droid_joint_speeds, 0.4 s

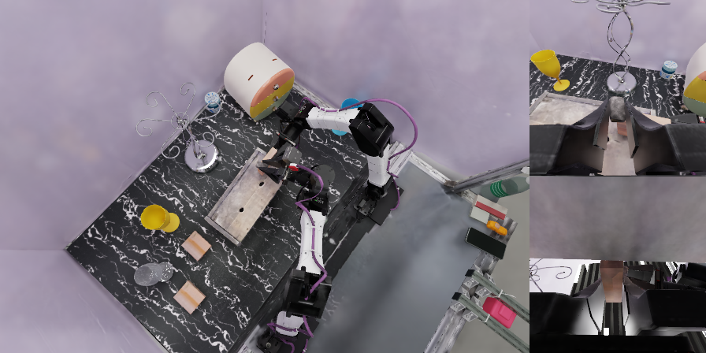R joints 2 118 77 -36 -87 103, 383 -120 191, -3 100 -7, -100 -3 1, 21. L joints -63 116 89 31 -79 4, 367 -54 268, 96 28 0, 28 -96 0, 22. Camera 207 161 1056, 16 -23 -96, -79 -62 1

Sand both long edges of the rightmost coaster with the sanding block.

[0.00, -0.02, -0.03, 0.06, 0.00, 0.05, 1.00, 0.00, -0.01, -0.01, -0.02, 0.00, -0.01, 1.00]
